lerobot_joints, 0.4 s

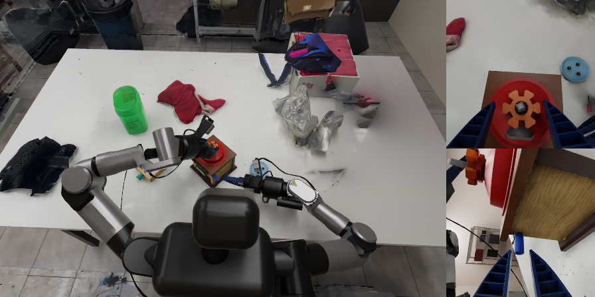R joints -25 -69 33 -120 34 -30 80, 340 -16 102, 24 96 -13, 19 -18 -96, 23. L joints -107 77 -71 -119 -93 -58 -131, 447 51 199, 56 -43 -71, -60 -80 1, 61. Camera -130 -32 1051, 55 3 -83, 5 -100 0
{"right_j1.pos": -24.8, "right_j2.pos": -68.7, "right_j3.pos": 32.9, "right_j4.pos": -119.5, "right_j5.pos": 34.2, "right_j6.pos": -30.2, "right_j7.pos": 79.9, "right_grip.pos": 22, "left_j1.pos": -107.2, "left_j2.pos": 76.6, "left_j3.pos": -70.9, "left_j4.pos": -119.2, "left_j5.pos": -93.3, "left_j6.pos": -57.5, "left_j7.pos": -131.0, "left_grip.pos": 60}

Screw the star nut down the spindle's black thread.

{"right_j1.pos": -24.8, "right_j2.pos": -68.7, "right_j3.pos": 32.9, "right_j4.pos": -119.5, "right_j5.pos": 34.2, "right_j6.pos": -30.2, "right_j7.pos": 79.9, "right_grip.pos": 23, "left_j1.pos": -106.0, "left_j2.pos": 75.8, "left_j3.pos": -69.0, "left_j4.pos": -120.0, "left_j5.pos": -95.2, "left_j6.pos": -59.5, "left_j7.pos": -133.3, "left_grip.pos": 61}
